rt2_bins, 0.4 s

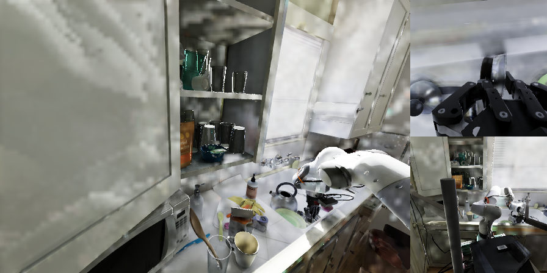R 284 -571 66, -16 17 -97, 43 90 9, 28. Camera 298 494 827, 65 -71 -27, -73 -69 4

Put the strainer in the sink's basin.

0 128 128 129 128 129 128 108
